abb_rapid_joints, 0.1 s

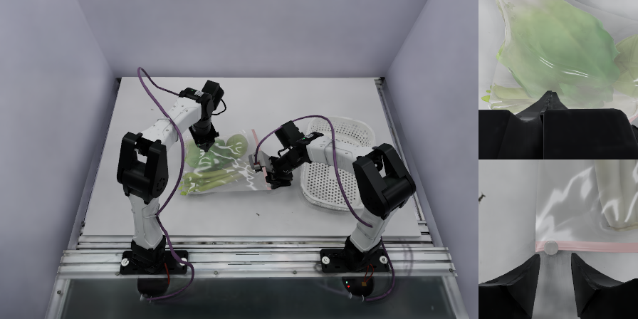R joints 32 101 61 -34 -33 -64, 257 -66 41, -11 58 -81, 98 18 0, 36. L joints -24 112 95 -66 -12 -49, 354 159 111, 20 13 -97, 44 -90 -3, 0. Camera -196 51 972, 50 -1 -86, -1 -100 0
T_ROB_R: MoveAbsJ [31.9,101.0,60.8,-34.4,-33.0,-64.0], vmax, fine, tool0;
T_ROB_R: g_MoveTo 35.9;
T_ROB_L: MoveAbsJ [-23.8,111.7,95.1,-65.5,-11.9,-49.0], vmax, fine, tool0;
T_ROB_L: g_MoveTo 0.0;

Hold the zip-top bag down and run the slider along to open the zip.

T_ROB_R: MoveAbsJ [32.0,101.3,59.1,-33.0,-32.4,-62.8], vmax, fine, tool0;
T_ROB_R: g_MoveTo 36.2;
T_ROB_L: MoveAbsJ [-23.4,111.7,92.8,-62.7,-11.5,-49.2], vmax, fine, tool0;
